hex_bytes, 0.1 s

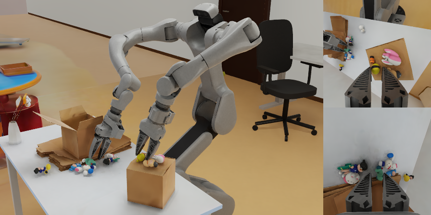R -320 852 1645, -42 90 -13, -66 -40 -63, 43. L -76 707 1370, -33 93 14, 74 35 -57, 40. Base. Camera 897, 0 34 94, 100 0 0

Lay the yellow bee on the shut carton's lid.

80483182F7F2803807A1F80981080E8048047EEA72800800800
